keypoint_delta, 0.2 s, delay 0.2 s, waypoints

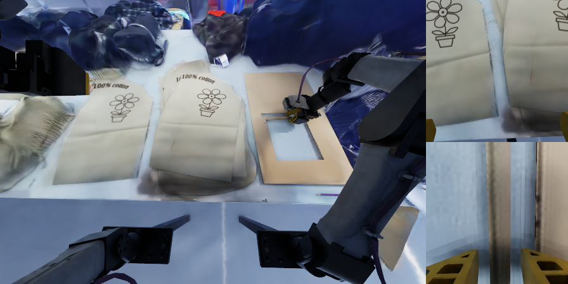R 340 436 345, -36 93 8, -1 -9 100, 28. L -268 136 175, -1 87 49, 100 2 -2, 93. Camera 452, -1 89 46, 100 1 0

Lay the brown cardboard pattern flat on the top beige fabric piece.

R500501500501498528502503472
